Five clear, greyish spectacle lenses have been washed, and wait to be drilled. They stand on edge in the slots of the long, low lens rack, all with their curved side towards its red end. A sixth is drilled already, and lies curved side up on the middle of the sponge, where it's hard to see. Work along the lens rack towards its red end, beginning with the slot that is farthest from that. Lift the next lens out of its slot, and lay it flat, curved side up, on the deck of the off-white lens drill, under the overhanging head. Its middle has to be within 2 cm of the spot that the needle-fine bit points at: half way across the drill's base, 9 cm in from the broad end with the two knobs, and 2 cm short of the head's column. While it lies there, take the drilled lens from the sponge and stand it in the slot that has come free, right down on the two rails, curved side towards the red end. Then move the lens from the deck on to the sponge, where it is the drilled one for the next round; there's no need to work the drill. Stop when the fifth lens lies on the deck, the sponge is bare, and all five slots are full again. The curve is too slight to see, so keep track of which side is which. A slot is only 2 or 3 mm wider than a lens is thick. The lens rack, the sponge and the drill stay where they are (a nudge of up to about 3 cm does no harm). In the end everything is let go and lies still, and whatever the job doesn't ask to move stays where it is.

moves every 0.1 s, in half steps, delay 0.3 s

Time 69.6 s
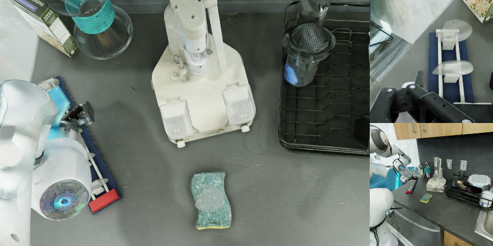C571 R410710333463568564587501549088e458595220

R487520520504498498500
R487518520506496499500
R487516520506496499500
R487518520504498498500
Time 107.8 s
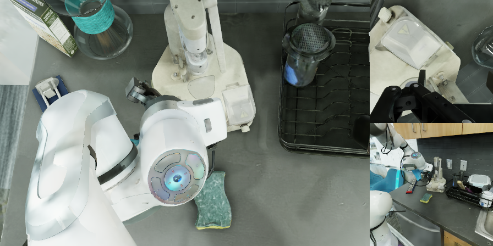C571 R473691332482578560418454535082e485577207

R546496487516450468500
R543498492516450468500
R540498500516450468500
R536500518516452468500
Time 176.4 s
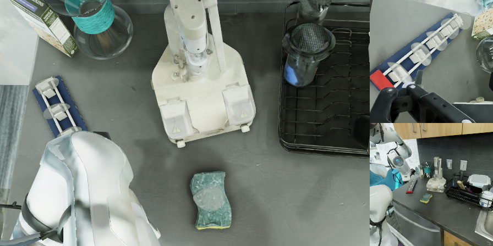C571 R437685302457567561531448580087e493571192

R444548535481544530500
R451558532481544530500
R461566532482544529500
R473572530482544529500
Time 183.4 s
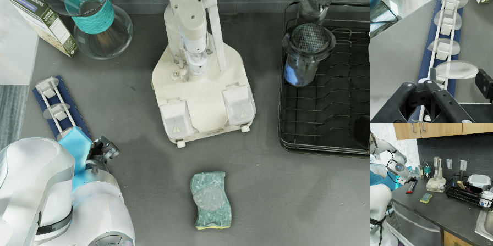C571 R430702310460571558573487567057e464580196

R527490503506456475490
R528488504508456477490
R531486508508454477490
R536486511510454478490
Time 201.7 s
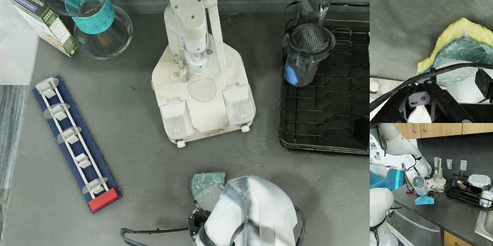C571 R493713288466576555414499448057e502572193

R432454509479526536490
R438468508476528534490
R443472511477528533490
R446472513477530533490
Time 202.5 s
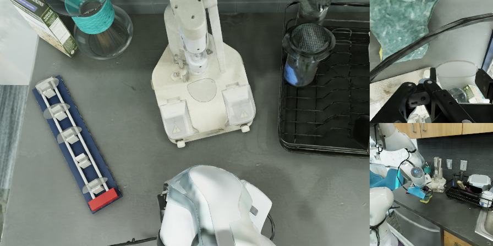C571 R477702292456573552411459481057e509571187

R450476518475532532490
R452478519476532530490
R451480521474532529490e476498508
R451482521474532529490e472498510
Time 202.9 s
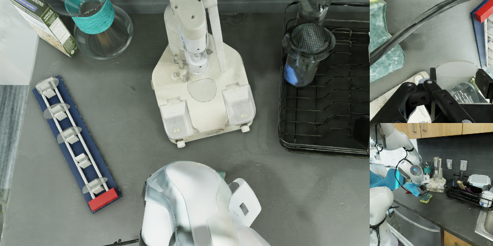C571 R470699293452572551418443504057e508571187

R448486521474534529490
R451488521474534526490
R453490522474536526490
R450488523474538526490
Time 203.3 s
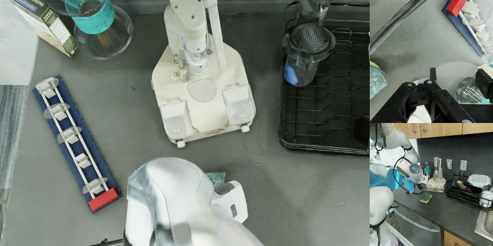C571 R463697295449570550432432526057e506571188

R445488522476538527490
R445488522476538527490
R445488522476538527490
R447488520474538526490
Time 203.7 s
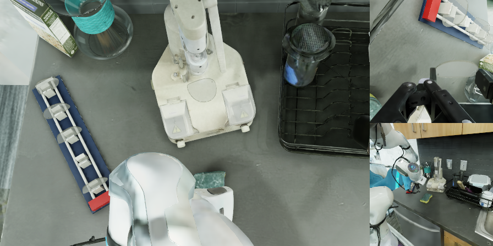C571 R457696297448569550450428548057e503571189

R447488520474538526490
R448490521475540524490
R449490520475540524490
R451492521476542523490
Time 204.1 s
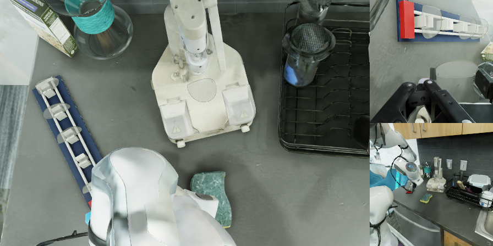C571 R451694299447568551473429565057e499571191

R452492519476542523490
R452492519476542523490
R452494519476542523490
R452494519476542523490
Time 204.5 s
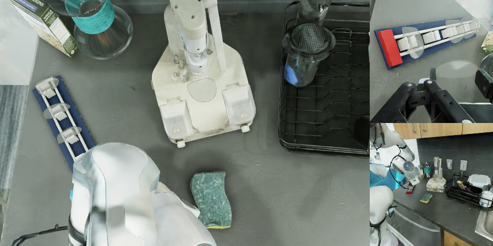C571 R444693301448566554499436577057e495571192

R453494517476542523490
R453496517476542523490
R453498517476542523490
R453500517478542524490
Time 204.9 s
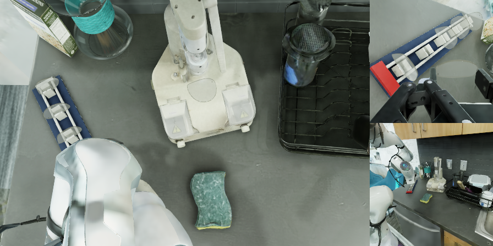C571 R438693303450566556524448582057e489572194

R453502517478544524490
R454506516479544522490
R455508514479544522490
R458514513479544522490
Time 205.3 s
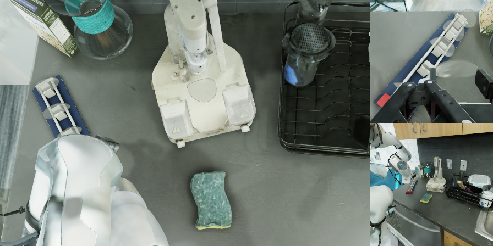C571 R432693305452565559549464579057e484573195

R461520513478544524490
R472532510478544524490
R481538507479542522490
R488532504484530514490
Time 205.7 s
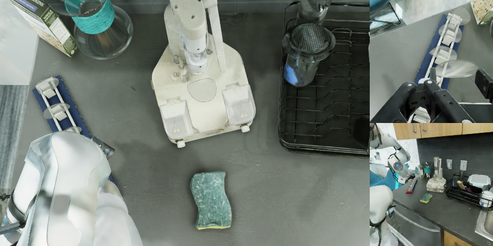C571 R427694307457565563570480569057e477575197

R489530502489522510490
R489524502492516509490
R487520501493512507490
R487518501495510508490
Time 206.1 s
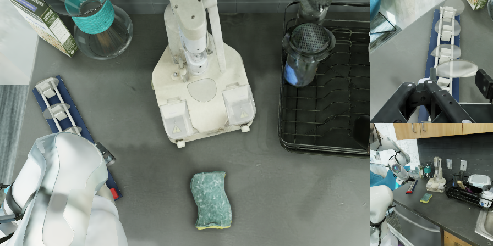C571 R426700307462566564583493556057e472577199

R487512501497508505490e468510494
R487512501498504503490e466512490
R488512500
R487516499497500501490
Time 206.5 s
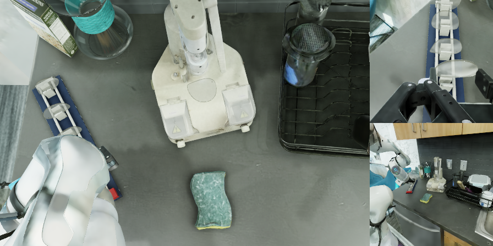C571 R426703307463567565586498551057e468579200

R489514498
R493508500
R491502499e480506490
R491496499e484504488
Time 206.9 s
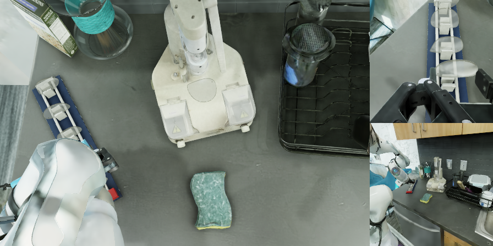C571 R426705308464567565587500549057e465580199

R489496498
R489498495
R495500497
hold
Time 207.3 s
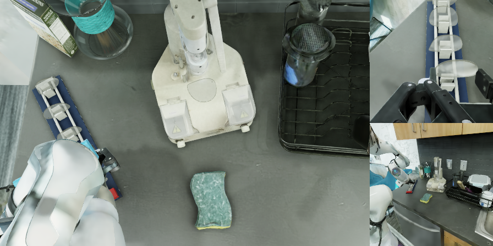C571 R425706308463567565587500549057e463581199

R505500503
R503500502
hold
hold
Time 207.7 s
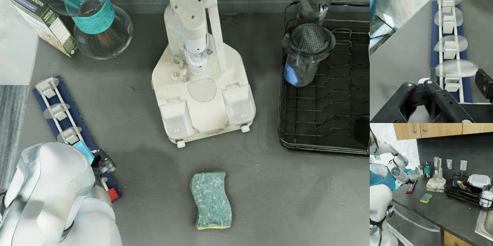C571 R425706307463567564587500550057e462581198

hold
R499508497
R500518493
R500526493
R500532493e465518492
R502532494e459518490
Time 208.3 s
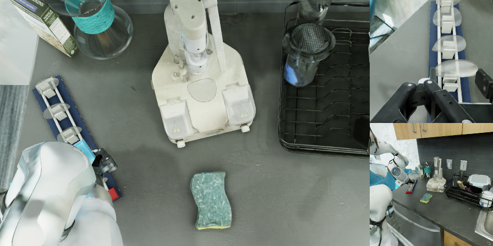C571 R425706308463567564587500550057e461581198

R502526494
R503524492
R503522495
R505518496
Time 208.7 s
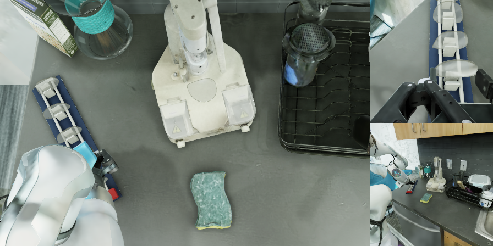C571 R424709308463567565587500550057e458583198

R507516497e476512489
R507514497e475514487
R505512496
R502512494
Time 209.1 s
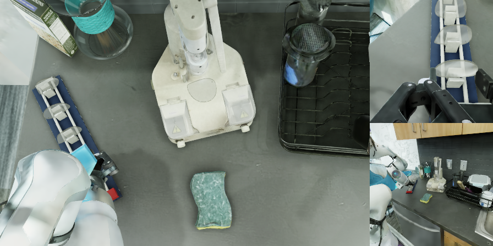C571 R424712307464567564587499550057e454585197

R503510495
R505506496
R507502497
R505502496
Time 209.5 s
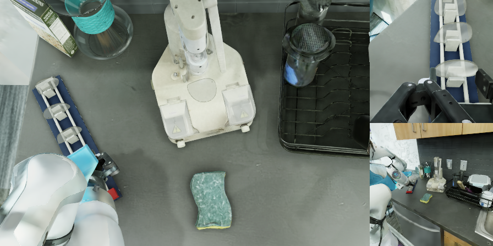C571 R424713307464567564587499550057e451586195

R505502496
R503502495
R503502495
R500500496
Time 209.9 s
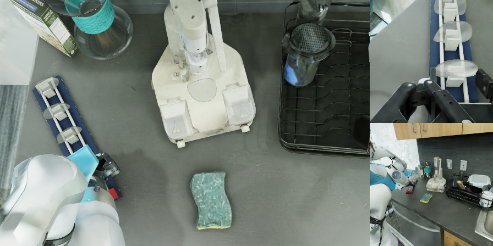C571 R424713307463567565587499550057e451587195

R500500496
R500500496
R500500496
R500500496
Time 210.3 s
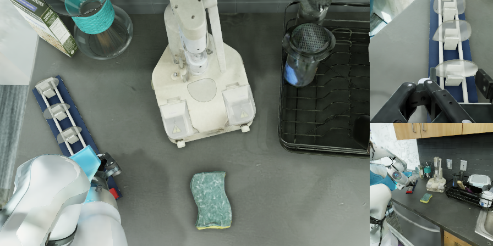C571 R425714307463567565587500550057e451587195

R500500496
R500500496
R500500496
R500500496500500500525
R500498496500500500525
R499498497500500500526
R498496499500500500519e490504489
R498478503502500501506e500496486
R496464507
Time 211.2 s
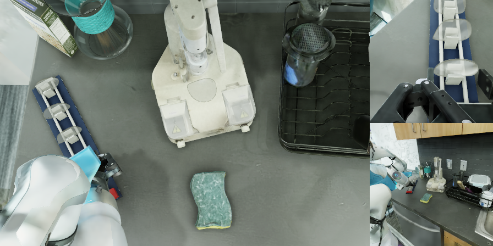C571 R425714306463567564587499550076e451587195

R496442507502492494500
R497422505501484487500
R503416507501474479500
R504414512503468476500
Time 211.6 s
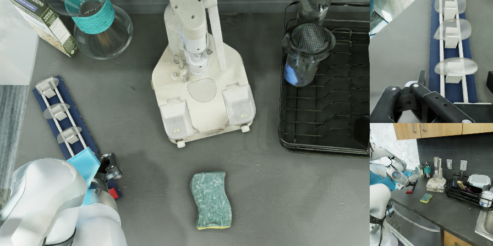C571 R425712306463568564586498552082e453585193

R513426518506464475500
R522442521507462474500
R529460521507460474500
R535472520507460471500
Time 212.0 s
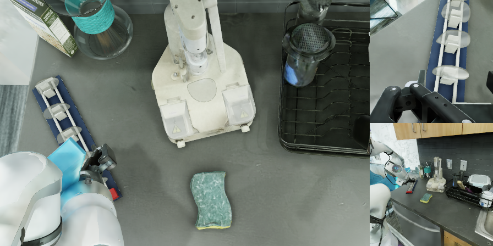C571 R426703306463573558574486565082e460581193

R536476518507460471500
R535478520508460472500
R534478522510458473500
R534478522512458474500
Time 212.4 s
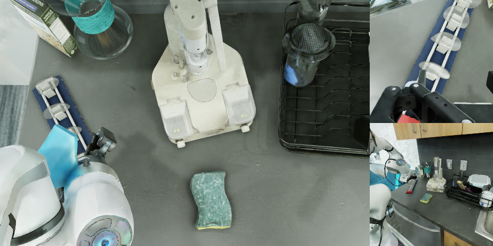C571 R432699308462577551554474580082e468577195

R536478525512456474500
R539476528513454475500
R543476530515452476500
R544476531516452475500
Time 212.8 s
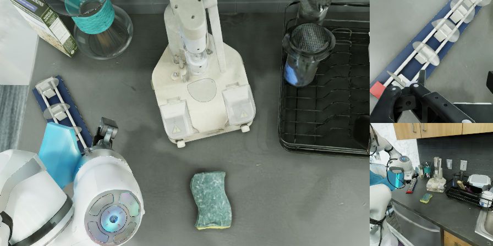C571 R437698309464582545531464588082e472576195

R544476531518452476500
R543474533518452476500
R542476534518450476500
R544476535518450476500
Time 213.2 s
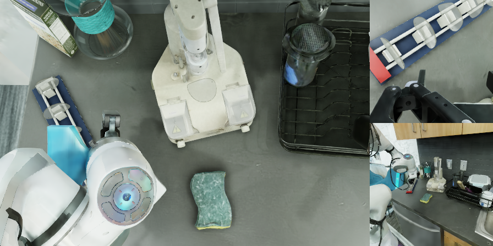C571 R444698312466585541504457590082e475576196

R546474536520450477500e530496512
R545472541522450476500e527496513
R544472543524450477500
R541470543524450477500
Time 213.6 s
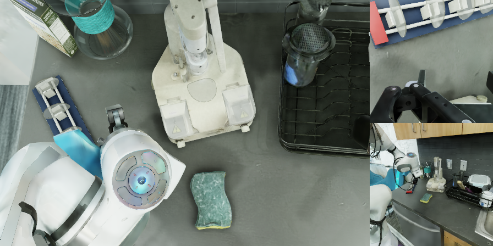C571 R451698313468587538475454585082e477575197

R540470545524450477500
R539470546524450477500
R540470549525452476500
R541472550527452477500
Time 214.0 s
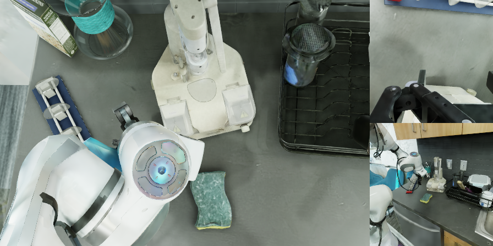C571 R459698315470588538450452572082e479575199

R541474550528452475500
R544474550528452475500
R545476552531456474500
R545476555531458474500
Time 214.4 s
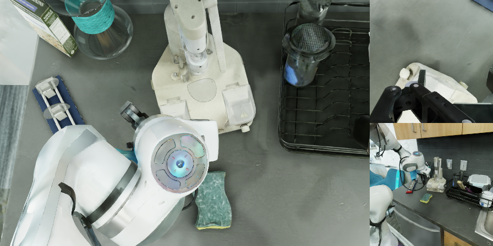C571 R465697318472588539428454552082e480575200

R547476556533458474500
R549478557533460471500
R552480560534462469500
R551484561535464468500
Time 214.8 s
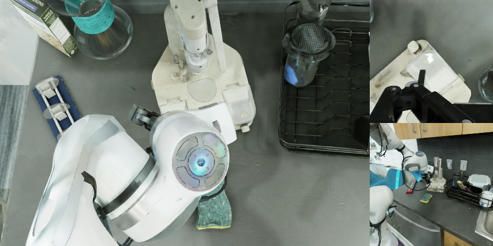C571 R472697321473586542413459527082e482575201

R553486562536466466500
R554490563535466463500
R558496566536468462500
R558498568535470461500
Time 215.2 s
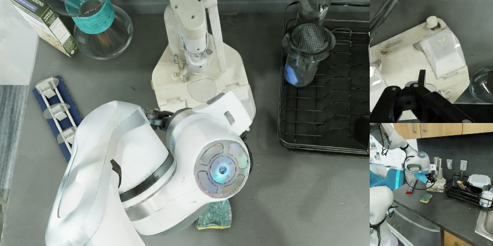C571 R479695324474583549405469502082e483576203

R553506577532474461500
R544512580529480466500e458538561
R530514572522488474500e462536556
R518520568515492481500
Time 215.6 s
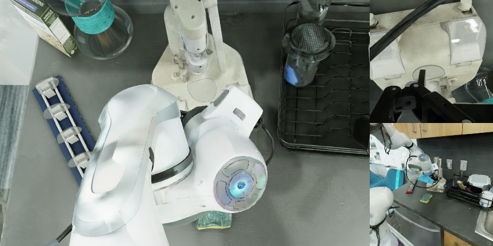C571 R486695329477578558403485481082e482577205

R509524563510498488500
R504522560508500491500
R504520553508500491500
R505520548507500493500
